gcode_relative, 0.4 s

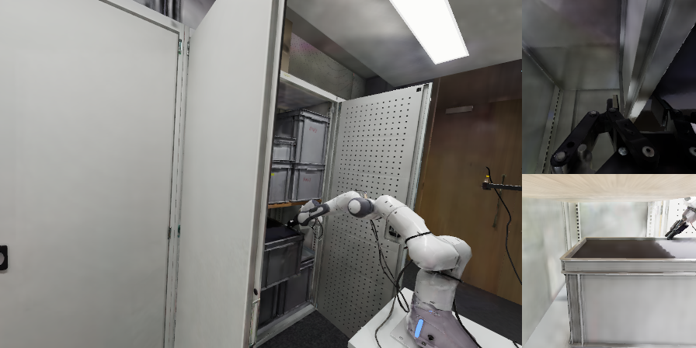R 903 -117 328, 67 -1 -74, 3 100 1, 48. Camera -156 972 854, 81 -58 -8, -57 -82 9

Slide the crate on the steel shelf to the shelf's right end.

G4 P0
